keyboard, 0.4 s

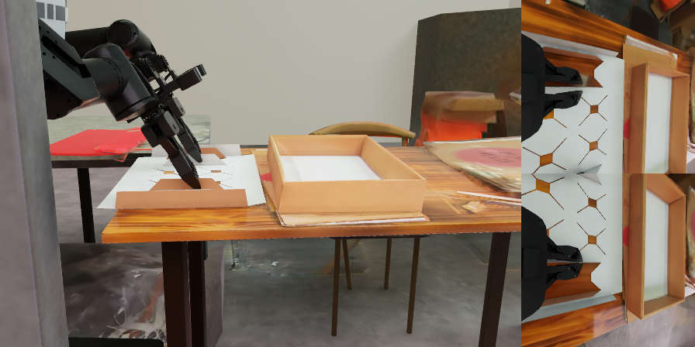R -135 275 978, 50 87 3, 6 0 -100, 2. L -160 269 1219, 49 87 3, 7 0 -100, 14. Camera 292, 0 25 97, 100 0 0

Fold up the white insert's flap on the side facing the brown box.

R> d1 r2 x2 L> d13 r51 s28 e5 z28
